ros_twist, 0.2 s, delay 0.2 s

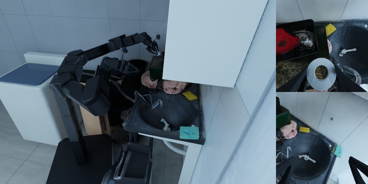R 421 -213 374, 94 1 -34, 12 -94 30, 99. L 649 146 328, 64 -33 -70, -44 -90 2, 48. Camera 316 -1114 826, 11 82 -56, 99 -14 0

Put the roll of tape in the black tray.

right_twist: {linear: {x: 0.000, y: 0.000, z: 0.000}, angular: {x: 0.00, y: 0.00, z: 0.00}}
right_gripper: {position: 0.099}
left_twist: {linear: {x: 0.090, y: 0.021, z: 0.000}, angular: {x: 0.02, y: 0.02, z: 0.21}}
left_gripper: {position: 0.035}
